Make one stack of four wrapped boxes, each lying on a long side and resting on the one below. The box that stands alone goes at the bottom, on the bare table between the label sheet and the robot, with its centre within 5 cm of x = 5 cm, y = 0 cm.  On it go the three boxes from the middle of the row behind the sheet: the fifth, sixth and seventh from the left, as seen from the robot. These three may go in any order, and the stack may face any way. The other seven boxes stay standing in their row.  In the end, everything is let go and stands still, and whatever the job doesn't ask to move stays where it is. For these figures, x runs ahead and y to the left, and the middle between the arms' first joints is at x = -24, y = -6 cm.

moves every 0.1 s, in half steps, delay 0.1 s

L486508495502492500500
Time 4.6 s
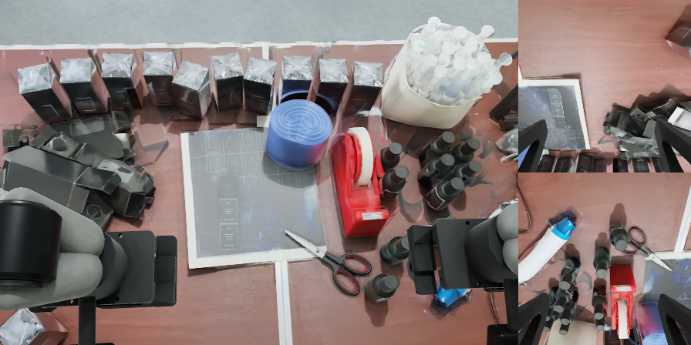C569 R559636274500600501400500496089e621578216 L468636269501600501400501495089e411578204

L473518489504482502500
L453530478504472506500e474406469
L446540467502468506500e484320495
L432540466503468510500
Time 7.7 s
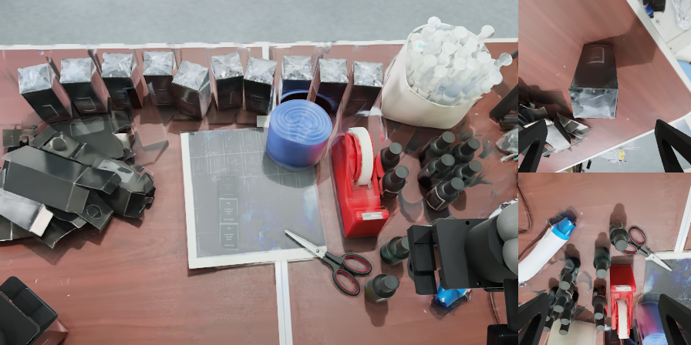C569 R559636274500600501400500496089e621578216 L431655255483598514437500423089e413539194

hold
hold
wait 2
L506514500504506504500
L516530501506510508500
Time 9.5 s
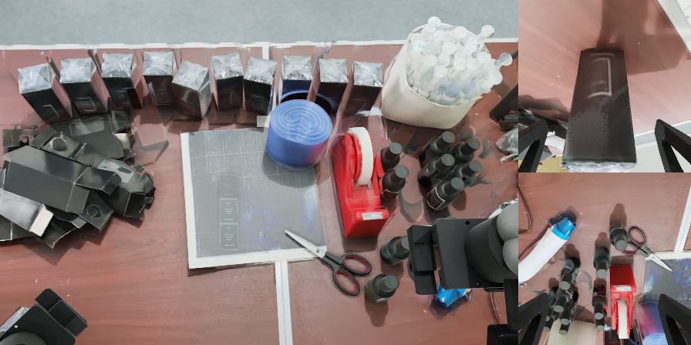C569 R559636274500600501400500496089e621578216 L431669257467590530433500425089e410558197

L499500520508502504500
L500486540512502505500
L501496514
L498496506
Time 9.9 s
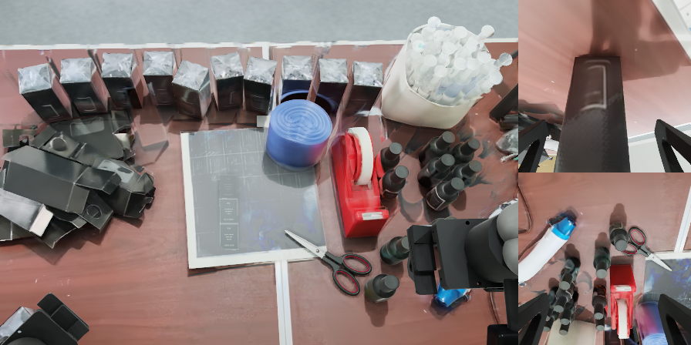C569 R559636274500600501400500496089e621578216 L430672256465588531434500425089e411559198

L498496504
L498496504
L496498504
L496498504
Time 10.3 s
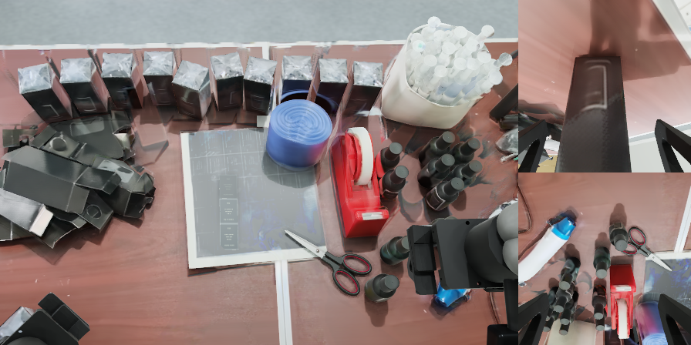C569 R559636274500600501400500496089e621578216 L430672256465588531434499425089e411560198

L498498504
hold
hold
L500498500500500500460
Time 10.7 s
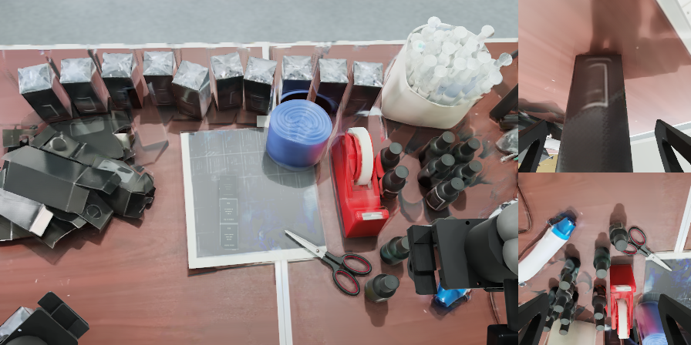C569 R559636274500600501400500496089e621578216 L430672256464588531434500425089e411560198

L500500500500500500460
L498500500500500500460
L498500500500500500460
L500500500500500500460
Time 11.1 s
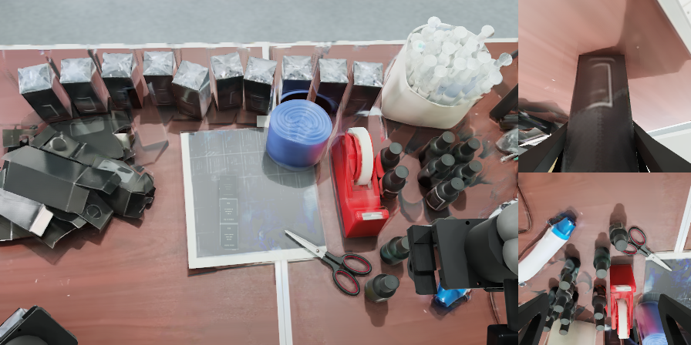C569 R559636274500600501400500496089e621578216 L430672256464588531434500425043e411560198

L500500500500500500460
L500500500500500500460
L506476500498498494490
L514454501497496490490
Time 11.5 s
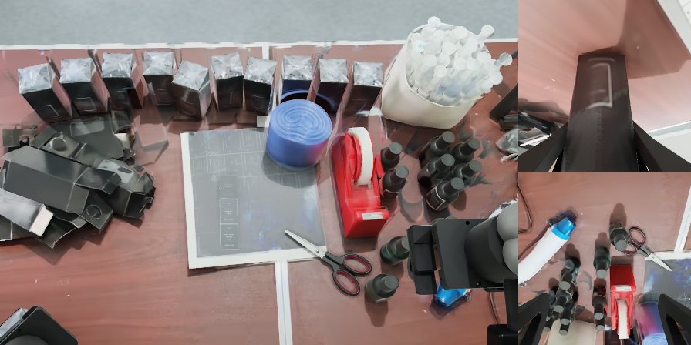C569 R559636274500600501400500496089e621578216 L430672256465589530434500425043e411559198

L528450505493492478490
L534460508490488469490
L540482506488486465490
L540496510490486465490
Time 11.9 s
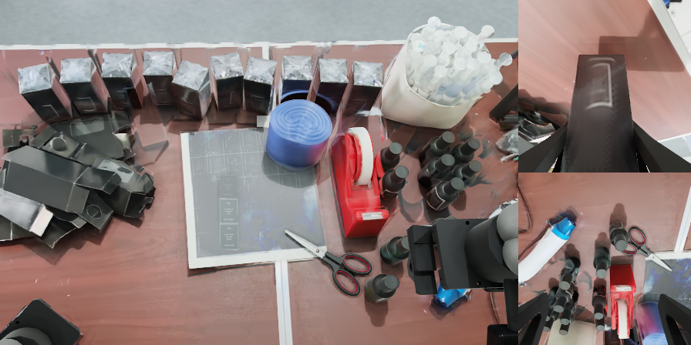C569 R559636274500600501400500496089e621578216 L436666256477594523438504421043e411552197

L542508508490486465490
L544512508488486465490
L554510511490486461490
L555508513490486461490
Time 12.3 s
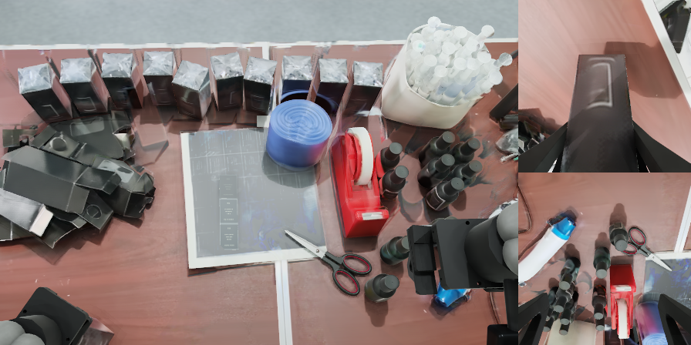C569 R559636274500600501400500496089e621578216 L445666257501599512450511414043e411553199

L554510511490486463490
L554512511488486461490
L556512509488486461490
L554512509488484461490
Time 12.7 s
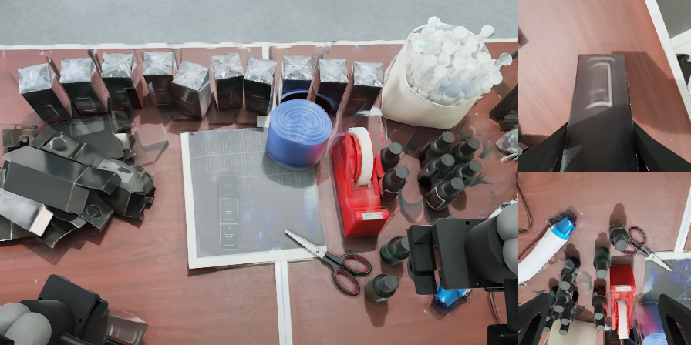C569 R559636274500600501400500496089e621578216 L454668259525597506463515408043e411557201

L558510509488484461490
L558512509488484461490
L558512507488486461490
L558510507488486461490
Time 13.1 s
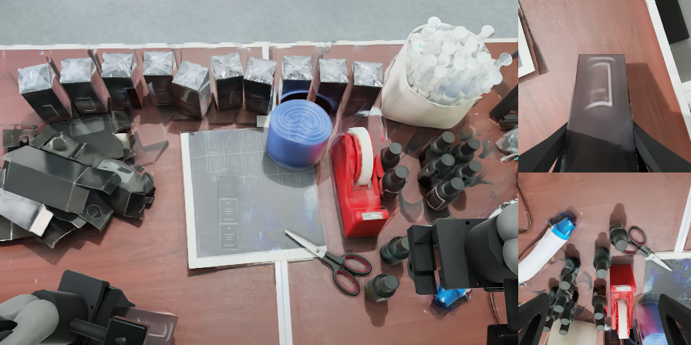C569 R559636274500600501400500496089e621578216 L462670260545589502475514404043e411563203

L556510507488486461490
L556510507488486461490
L556510505488486461490
L558510505486486461490
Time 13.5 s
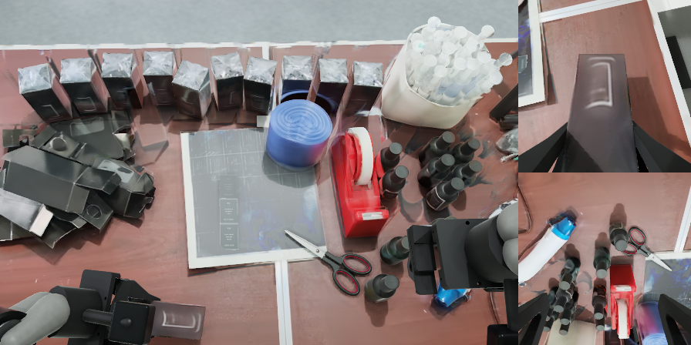C569 R559636274500600501400500496089e621578216 L472672262568573501490511401043e412574205

L560518505486486463490
L558524505490488467490
L550522501491490474490
L540520500495494482490
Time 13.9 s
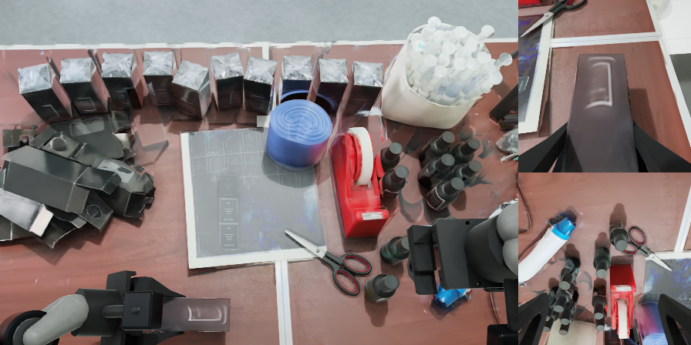C569 R559636274500600501400500496089e621578216 L481676263582557502501503400043e416585205

L530518504499496488490
L524514507498498492490
L522510503498500492490
L518508503500500494490
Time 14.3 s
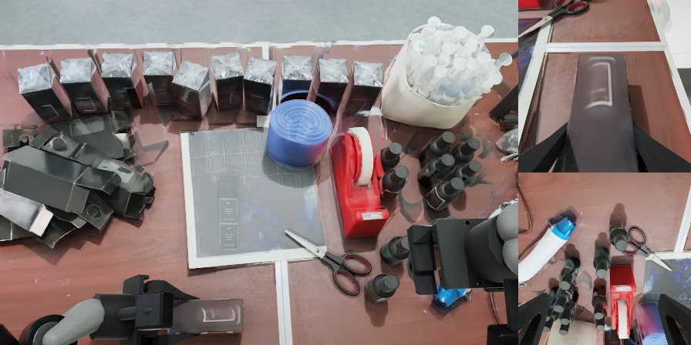C569 R559636274500600501400500496089e621578216 L485680263586552503503501400043e419592205

L516508501500498494490
L516506501
L516504503500498494490
L514506503
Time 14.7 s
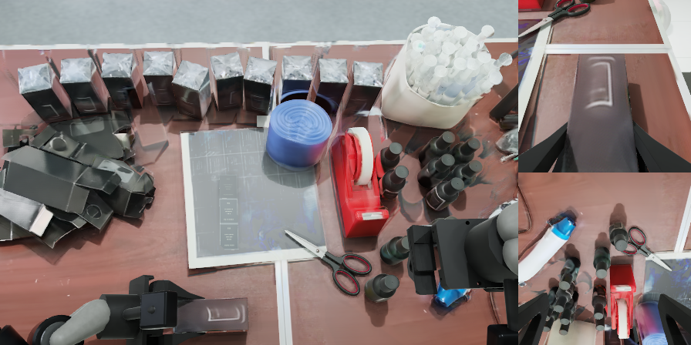C569 R559636274500600501400500496089e621578216 L487682263587549504505500400043e420595205

L512508501
L510506499
L506504498
L504504496
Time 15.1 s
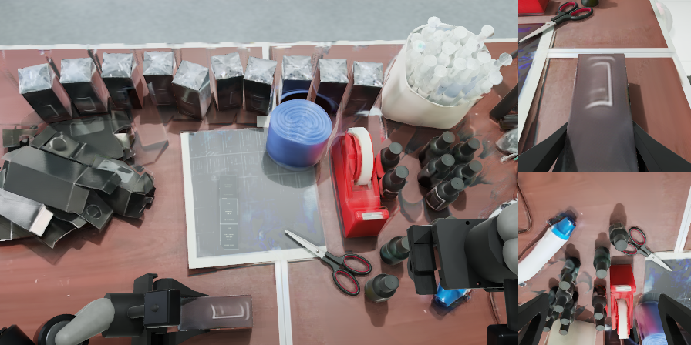C569 R559636274500600501400500496089e621578216 L489682264588548505505501400043e421597206

L504504496
L504504496
L504504496
L504504498
L502504498
L500504496
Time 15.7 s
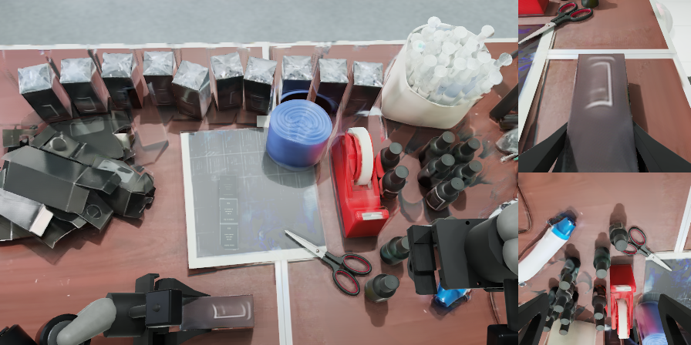C569 R559636274500600501400500496089e621578216 L489682264588547505505501400043e421597206

L498502496
L500502496
L498502496
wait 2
L496500498498500500540
L494496498498500500540
L472472499504500506540
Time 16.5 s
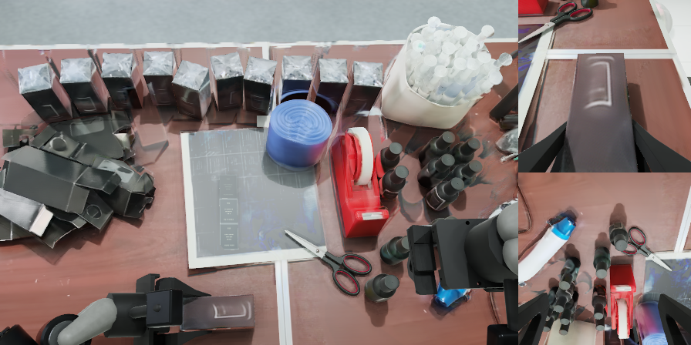C569 R559636274500600501400500496089e621578216 L489683264588547504505500400056e421596205

L448446503511498513523
L424426506517498521508
L415420514519498525500
L446434537519498525500
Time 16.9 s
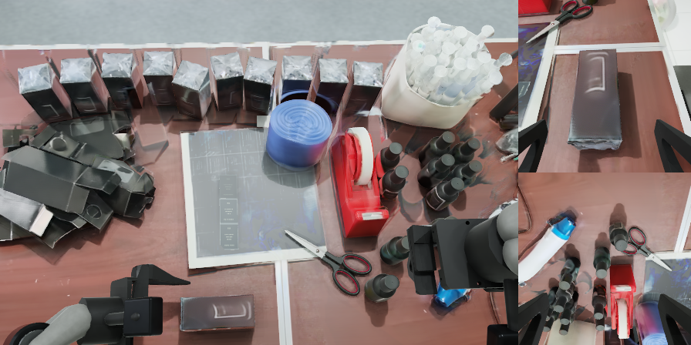C569 R559636274500600501400500496089e621578216 L480674263583555508505507400089e415585204

L477452561517498525500
L505460564515500517500
L517462565515500515500
L520470573515498515500
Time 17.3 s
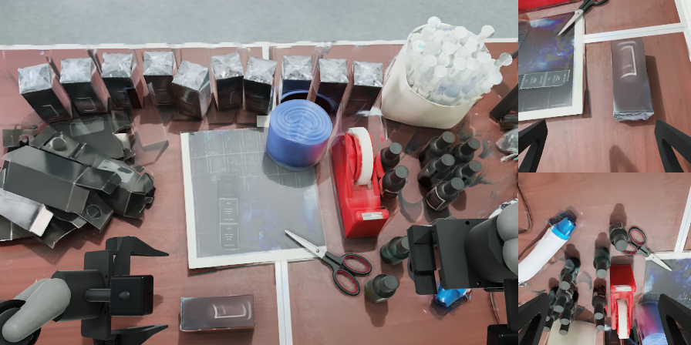C569 R559636274500600501400500496089e621578216 L475667272572567514504517402089e412575205

L534466578517500513500
L540464582517500513500
L538464584517500513500
L540464584519502513500
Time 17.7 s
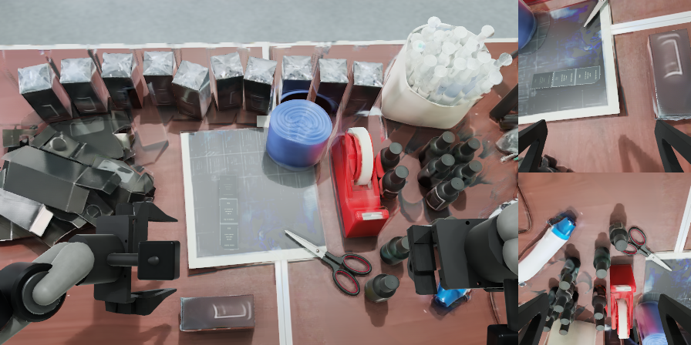C569 R559636274500600501400500496089e621578216 L477665282564574519502523403089e414576208

L544466580517502513500
L546468579517502515500
L548468579517502515500
L548470577517502515500e530532538
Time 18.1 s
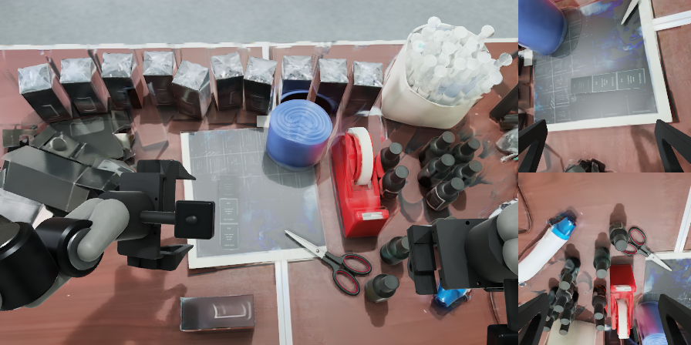C569 R559636274500600501400500496089e621578216 L484661298553580528497535406089e418581215

L550472575515502515500e534534540
L546474575515500515500
L546476571515500515500
L548472575517502515500
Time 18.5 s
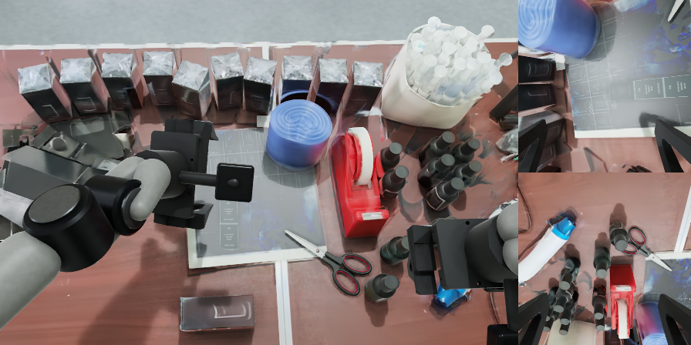C569 R559636274500600501400500496089e621578216 L489659310544583535493542410089e423586222

L550476569513504515500
L548480569513504515500
L546480573513502513500
L546482571513502513500
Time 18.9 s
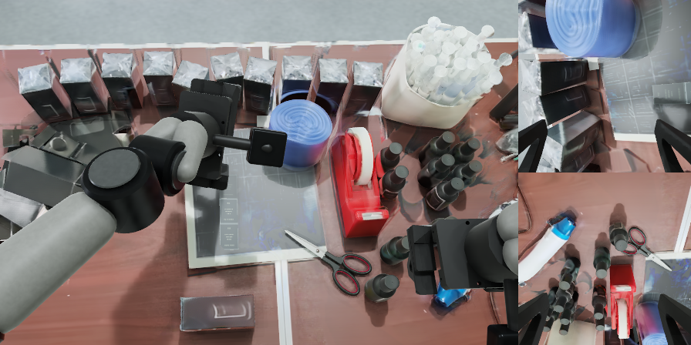C569 R559636274500600501400500496089e621578216 L496656326531584545487551415089e433589232

L544488570511502513500
L540494572511504513500
L536494568509504511500
L532490544506504504500
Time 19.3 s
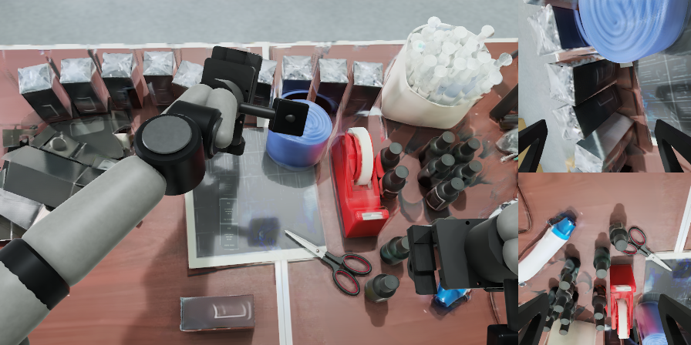C569 R559636274500600501400500496089e621578216 L500658339522583551481554418089e445591240

L528484542506502500500
L518490543506502502500
L518492541506502502500
L522486533508502500500
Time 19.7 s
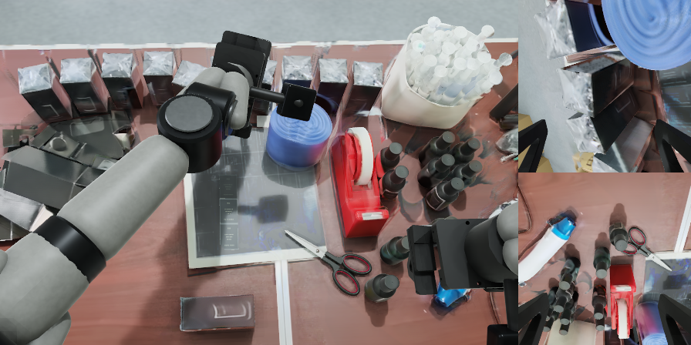C569 R559636274500600501400500496089e621578216 L501659346518583552479555419089e452591245

L522484531506502498500
L519486527506502498500
L517484523
L519484519
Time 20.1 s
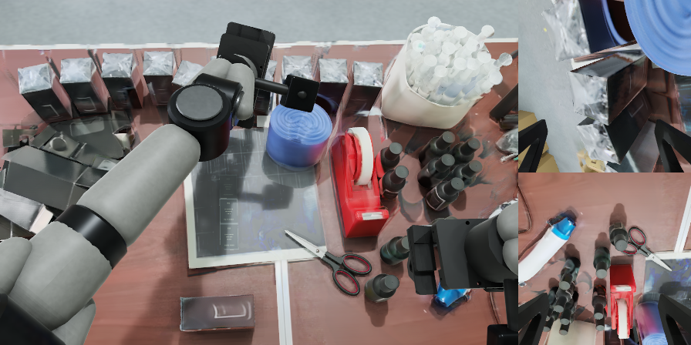C569 R559636274500600501400500496089e621578216 L502660351516582554478557421089e457591247

L517484519504502498500
L515484519
L517484519
L515484517504504498500
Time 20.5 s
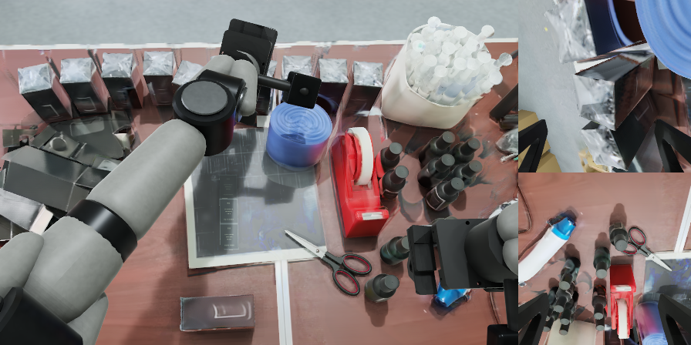C569 R559636274500600501400500496089e621578216 L503660353516582555477557421089e460590248

L513482513
L513482511
L514482509
L514482509
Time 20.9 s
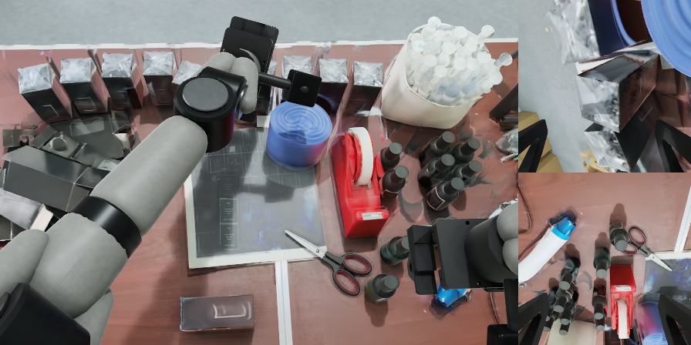C569 R559636274500600501400500496089e621578216 L503660354516582555476557421089e461590249

L514482509
L512486507
L508490504
L502496502
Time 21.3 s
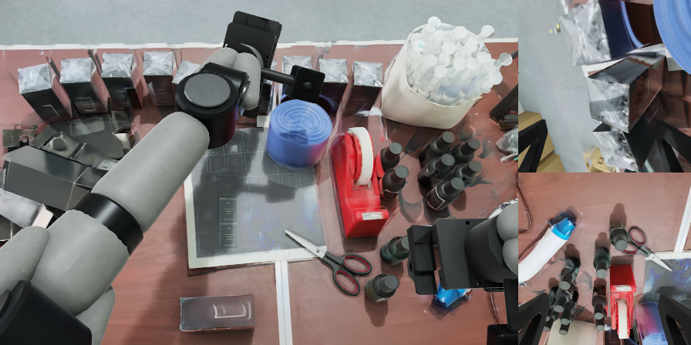C569 R559636274500600501400500496089e621578216 L504658355517581556476558422089e462589250

hold
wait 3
L504516502
L506530504498500502500
L508542500496502502500
